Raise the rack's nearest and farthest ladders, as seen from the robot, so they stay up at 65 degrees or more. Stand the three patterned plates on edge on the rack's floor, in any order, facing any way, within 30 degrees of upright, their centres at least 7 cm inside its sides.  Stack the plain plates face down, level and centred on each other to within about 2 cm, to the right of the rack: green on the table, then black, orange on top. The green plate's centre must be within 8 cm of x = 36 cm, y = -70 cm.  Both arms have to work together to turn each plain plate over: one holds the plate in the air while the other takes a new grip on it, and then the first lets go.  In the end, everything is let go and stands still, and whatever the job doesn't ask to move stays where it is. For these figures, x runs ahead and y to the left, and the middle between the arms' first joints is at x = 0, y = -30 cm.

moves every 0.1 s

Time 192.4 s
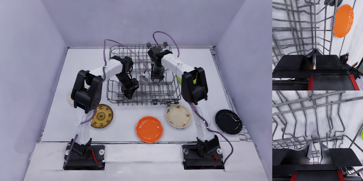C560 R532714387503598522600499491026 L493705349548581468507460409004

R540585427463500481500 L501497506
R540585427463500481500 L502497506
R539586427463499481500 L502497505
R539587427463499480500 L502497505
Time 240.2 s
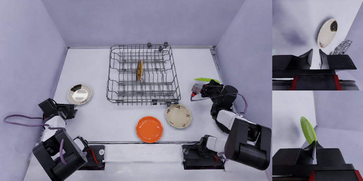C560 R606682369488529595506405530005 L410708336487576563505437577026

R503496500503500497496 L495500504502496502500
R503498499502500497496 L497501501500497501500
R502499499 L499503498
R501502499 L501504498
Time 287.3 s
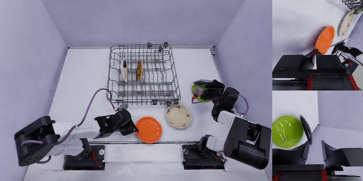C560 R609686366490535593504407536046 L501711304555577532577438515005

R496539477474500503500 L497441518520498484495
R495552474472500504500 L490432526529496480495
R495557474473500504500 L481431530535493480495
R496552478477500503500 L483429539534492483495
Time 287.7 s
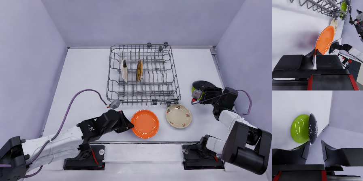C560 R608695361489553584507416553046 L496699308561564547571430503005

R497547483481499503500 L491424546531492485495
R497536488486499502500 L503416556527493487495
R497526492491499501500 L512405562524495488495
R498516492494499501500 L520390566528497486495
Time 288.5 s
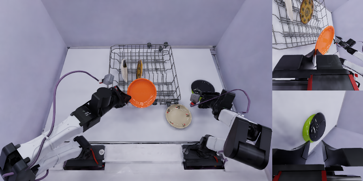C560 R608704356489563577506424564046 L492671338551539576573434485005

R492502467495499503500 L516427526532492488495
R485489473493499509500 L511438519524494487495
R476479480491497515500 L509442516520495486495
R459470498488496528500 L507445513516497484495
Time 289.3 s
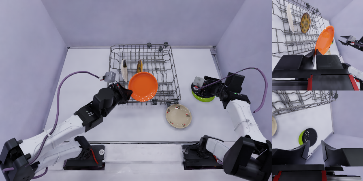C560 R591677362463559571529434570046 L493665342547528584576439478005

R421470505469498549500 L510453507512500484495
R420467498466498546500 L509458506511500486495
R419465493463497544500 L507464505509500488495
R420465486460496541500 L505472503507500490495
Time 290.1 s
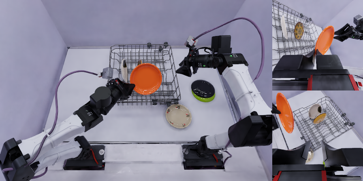C560 R550649365422548540546501589046 L496654344549514586568432472005

R446474469458494522500
R459483471463495517500
R467486475468495514500 L499503500
R478494480476496510500 L499503500
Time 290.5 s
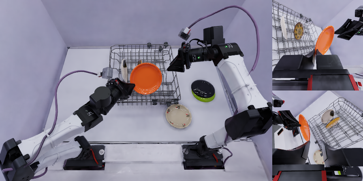C560 R536639359412543522539535585046 L496653344549513586567432472005

R486499485482497507500 L499503500
R491503490487497505500 L499503500
R493504493490497504500 L499503500
R493504494492497503500 L499503500
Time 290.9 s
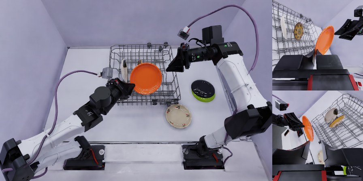C560 R535638358411542519538543582046 L496653344549513586567432472005

R493504495493497503500 L499503500
R494504496494497503500 L499503500
R496502497496498502500 L499503500
R498500498 L499503500
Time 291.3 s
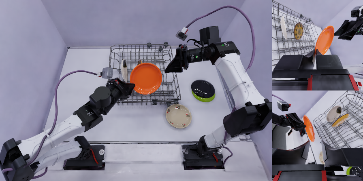C560 R533640357410541515535549580046 L496653344549513586567432472005

L500503500
L500503500
L500503500
L500502500
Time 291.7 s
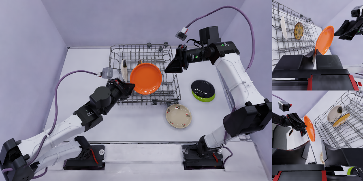C560 R533640356410540514535549580046 L495653344549514586568432472005

hold
hold
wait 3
R508509507506501497500
R515517513511502494500
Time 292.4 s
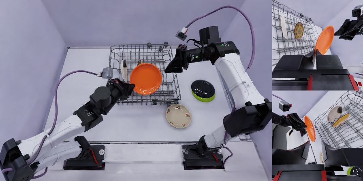C560 R533640356410540514534548581046 L495654344549514586568432472005

R524527520516504491500
R531536525520505488500
R544544530525507483500
R551545533531506480500
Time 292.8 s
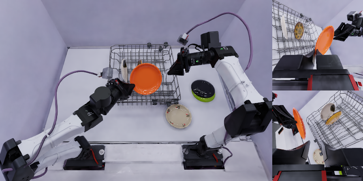C560 R540650361414546522540535585046 L495654344549514586568432472005

R562549534536506474500
R570553535539505470500
R578555532539504465500
R583555529538503461500
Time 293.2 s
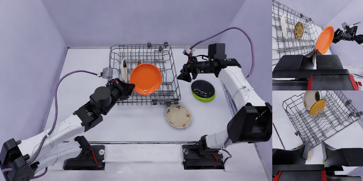C560 R558667368428557540548499588046 L495654344549514586568432472005

R587552522536501457500
R589550516534500454500
R590546507531499452500
R590543500528498450500
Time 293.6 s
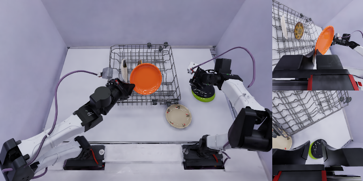C560 R581685368452567556540460582046 L495654344549514586568432472005

R582535494522498452500
R574528491518498454500
R558517492514498462500
R547512492511498468500
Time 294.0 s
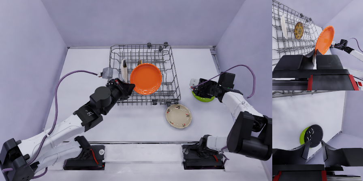C560 R599695364475572564519439577046 L495654344549514586568432472005

R533505495508499478500
R523501498506500485500
R516499499504501490500
R513500498503502493500
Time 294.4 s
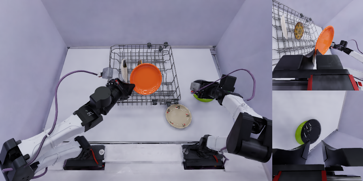C560 R603696365481572567509433574046 L495654344549514586568432472005

R512502496502503495500
R511502495501503495500
R509503495501503496500
R506501497501502497500
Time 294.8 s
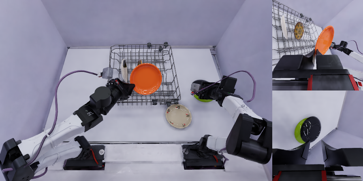C560 R605696364485572568508432573046 L495654344549514586568432472005

R503501499
hold
hold
hold
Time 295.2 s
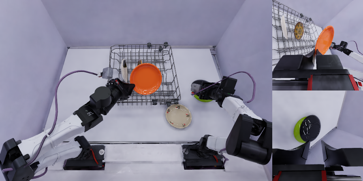C560 R606696364487571569508431572046 L495654344549514586568432472005

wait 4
R501505510
R502509520
R504515531
R504515540
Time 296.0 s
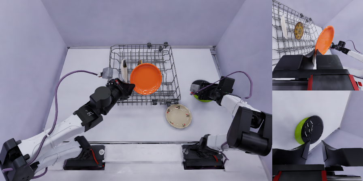C560 R607702366486574566509435575046 L495654344549514586568432472005

R505508539503500500500
R503504534505500499500
R499507518502501500500
R495516505497501502500
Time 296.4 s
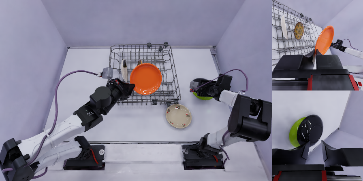C560 R609705373488572568508432573046 L495654344549514586568432472005

R493522494492501504500
R491528486488501505500
R491532476486502506500
R491535468484502506500
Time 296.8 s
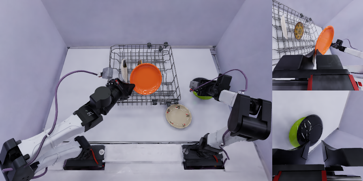C560 R609705374488572569508432572046 L495654344549514586568432472005

R490536463484502506500
R490536459484502506500
R489536456483502507500
R490536455483502507500
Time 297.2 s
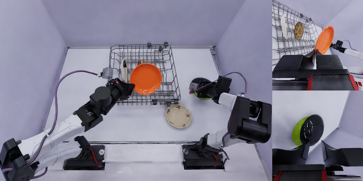C560 R609705371489571570507431572046 L495654344549514586568432472005

R491535459483502507500
R490534464483502507500
R490530471485501507500
R490526477487501507500
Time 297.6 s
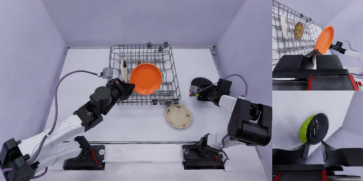C560 R609708367489573567508433574046 L495654344549514586568432472005

R492516487492500505500
R493506497497499504500
R494497502500498503500
R496488507503498502500
R495480507503498502500
R495471507503498502500
R495466501502498502500
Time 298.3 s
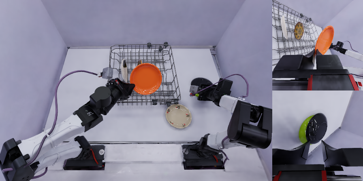C560 R609705367489573568508433573046 L495654344549514586568432472005

R495463498502498502500
R495473497500498502500
R496485497499498503500
R497494500498498503500
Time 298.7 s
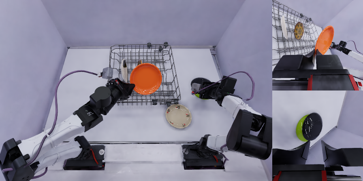C560 R608698365489571569508431572046 L495654344549514586568432472005

R497496501498499502500
R497494504
R497493505
R498493505
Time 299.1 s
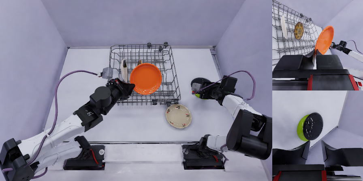C560 R608697365488572568509432573046 L495654344549514586568432472005

R497496504
R498500501
R498501500
hold
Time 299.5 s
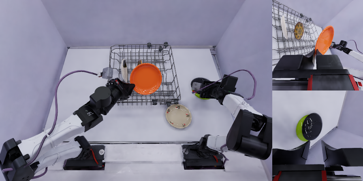C560 R608696366487572568509432573046 L495654344549514586568432472005

hold
hold
R505495517496508507484
R510490532490516514484
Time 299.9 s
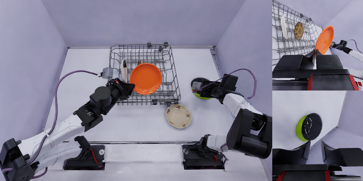C560 R609695368487573567512434574036 L495654344549514586568432472005

R515487552484529522488
R515490557478538527500
R510502550473546530500
R506513540469551531500
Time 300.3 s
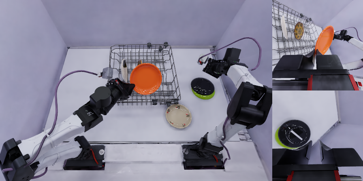C560 R614688394488578562548450572030 L495654344549514586568432472005

R499525526467555529500
R494530518466556527500
R489536506467557523500
R486538499467558519500
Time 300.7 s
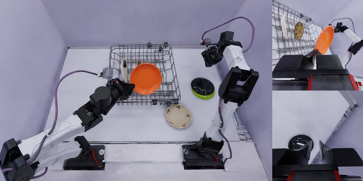C560 R614693409492588546587483547030 L495654344549514586568432472005

R484545489470553515500
R484549484473548511500
R488547478478534506500
R493540481485523502500
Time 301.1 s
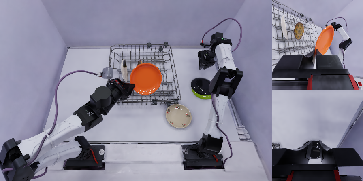C560 R610707409495596529599502512030 L495654344549514586568432472005

R499523486491513499500
R501512491495508498500
R502506495497505497500
R502505496498503497500
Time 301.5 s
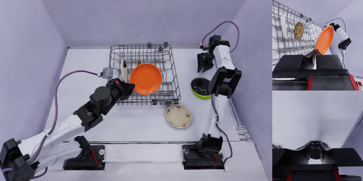C560 R609710407496597525600503505030 L495654344549514586568432472005

R502505496498503497500
R502505496498502497500
R501504496498502498500
R500501498
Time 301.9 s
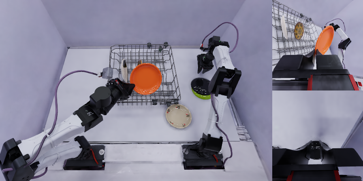C560 R610711406498597523600502503030 L495654344549514586568432472005

hold
hold
hold
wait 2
R501503505503499499500
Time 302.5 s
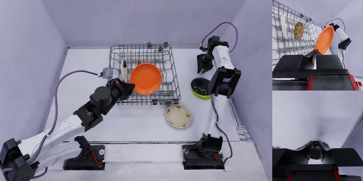C560 R610712406499597523600501502030 L495654344549514586568432472005

R502507510506499498500
R502509507506499498500
R502502504506499498500
R502493505507499499500
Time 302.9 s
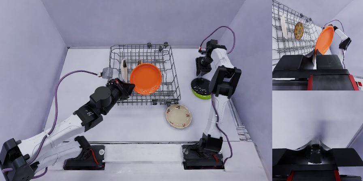C560 R610717405499597523600500502030 L495654344549514586568432472005

R502494503506499500500
R502494498504498500500
R503494494503498501500
R503494489
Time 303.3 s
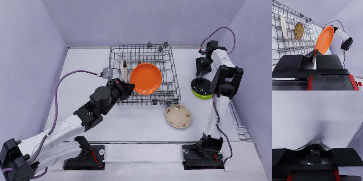C560 R609717404500597526600500502030 L495654344549514586568432472005

R504494486
R502495483
R503494482501498500500
R504495485500499500500
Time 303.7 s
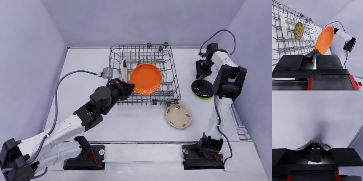C560 R608717399500597525600500503030 L495654344549514586568432472005

R505495489
R505495492499500501500
R504496491497500501500
R504496491497500501500
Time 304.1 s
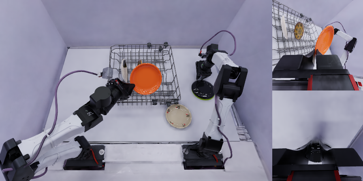C560 R608717397500597525600500503030 L495654344549514586568432472005

R504496492497500501500
R504496492497500501500
R504496492497500501500
R503496492497500501500
R503496492497500501500
R503496493
R504496495
R503496498
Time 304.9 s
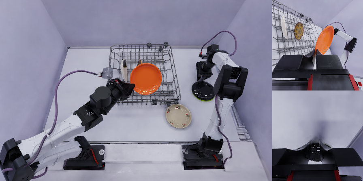C560 R609717395499598522600500502030 L495654344549514586568432472005

R502496501
R501496504
R500496506
R500496506
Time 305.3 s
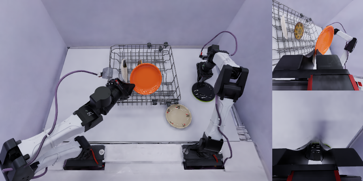C560 R609717394499598520600500502030 L495654344549514586568432472005

R500496506
R500496506
R500497505
R500498504
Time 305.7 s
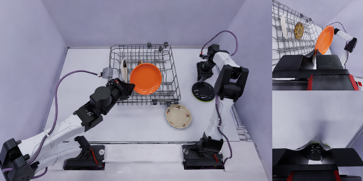C560 R609717394499598521600500502030 L495654344549514586568432472005

R500498503
R500499503
R500499503
R500499503
R500499502
R500499502
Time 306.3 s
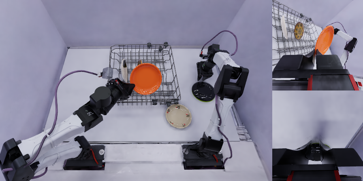C560 R609716395499598522600500502030 L495654344549514586568432472005

hold
hold
hold
hold
R499488501500500501510
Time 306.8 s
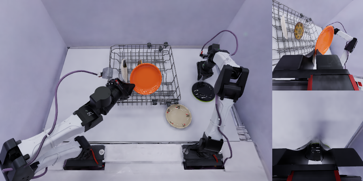C560 R609716395500597523600500502031 L495654344549514586568432472005

R498474503500500501510
R483458503497498504507
R468450500493496508500
R449451487488493513500
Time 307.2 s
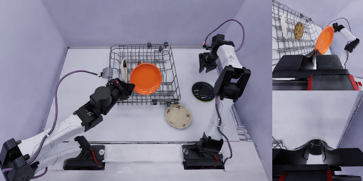C560 R609702401500596529600499503039 L495654344549514586568432472005

R431464473482490517500
R424480455480486522500
R426485447480484525500
R433478443486483527500
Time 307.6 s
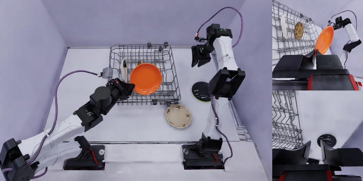C560 R588684397479595524597517518039 L495654344549514586568432472005

R438459446496482528500
R440445445505480528500
R439440446512478530500
R439448445515476530500
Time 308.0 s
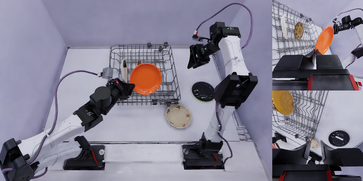C560 R573666380454585524586536536039 L495654344549514586568432472005

R441458445516475531500
R442466446517474531500
R442469447519474531500
R438468454518475530500
